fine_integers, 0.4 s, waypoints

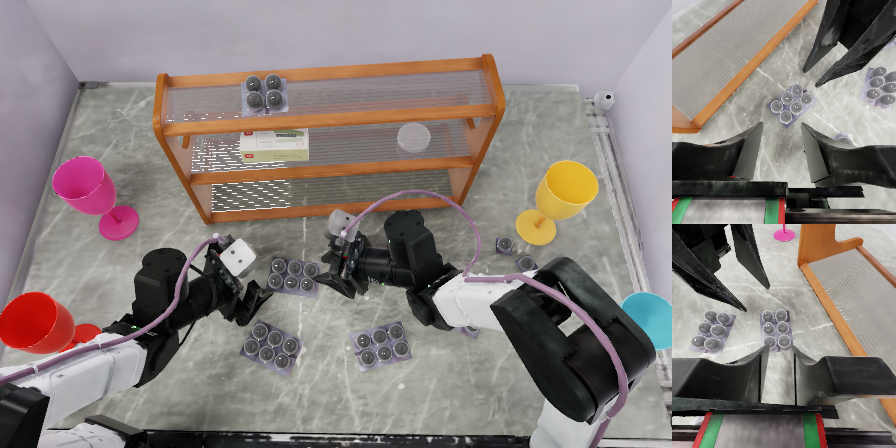R 307 27 53, 24 91 -34, 97 -26 -1, 35. L 286 137 59, 60 -67 -42, -75 -66 -2, 63. Camera -4 -7 852, 44 1 -90, 2 -100 -1
30728,2665,5343,-16808,-12891,-11731,3514,28571,13708,5909,21279,-9810,13673,6260

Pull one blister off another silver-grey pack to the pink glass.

30428,3351,5364,-16508,-13184,-11538,3466,28653,12827,5304,20665,-10292,13748,6372
